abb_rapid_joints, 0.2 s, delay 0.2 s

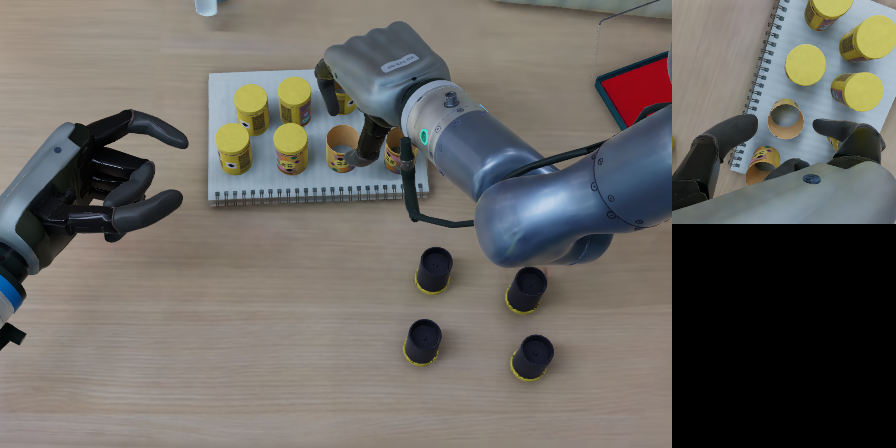R joints 81 -101 -6 -72 -22 48 -26, 446 -13 63, -9 22 -97, 93 36 -1, 43, tips 16 50 143, 12 128 146, 1 82 87, -17 76 79, -36 79 73. L joints -33 -97 14 -79 78 82 -67, 334 116 204, 12 -93 35, 96 2 -29, 49, tips 12 44 143, 14 129 145, 21 79 98, 37 78 84, 54 84 80. Camera -8 2 879, 41 -1 -91, 0 -100 1
T_ROB_R: MoveAbsJ [80.6,-101.5,-5.8,-71.7,-21.6,48.4,-26.0], vmax, fine, tool0;
T_ROB_R: g_MoveTo 43.4;
T_ROB_R: Set_thumb [15.7,49.6,143.1];
T_ROB_R: Set_index [12.4,128.3,145.6];
T_ROB_R: Set_middle [1.5,82.1,86.7];
T_ROB_R: Set_ring [-17.3,75.6,79.1];
T_ROB_R: Set_little [-35.6,78.6,72.6];
T_ROB_L: MoveAbsJ [-33.1,-97.2,13.5,-79.4,78.3,81.9,-66.7], vmax, fine, tool0;
T_ROB_L: g_MoveTo 48.7;
T_ROB_L: Set_thumb [12.0,44.1,143.3];
T_ROB_L: Set_index [13.5,128.7,144.8];
T_ROB_L: Set_middle [21.3,78.9,97.8];
T_ROB_L: Set_ring [37.1,77.8,83.9];
T_ROB_L: Set_little [53.8,83.8,80.5];

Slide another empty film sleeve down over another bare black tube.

T_ROB_R: MoveAbsJ [79.3,-104.9,-6.2,-66.3,-23.4,46.8,-24.6], vmax, fine, tool0;
T_ROB_R: g_MoveTo 51.2;
T_ROB_R: Set_thumb [15.7,50.3,143.3];
T_ROB_R: Set_index [12.4,127.9,145.5];
T_ROB_L: g_MoveTo 55.3;
T_ROB_L: Set_thumb [12.0,44.6,143.4];
T_ROB_L: Set_index [13.6,128.3,144.8];
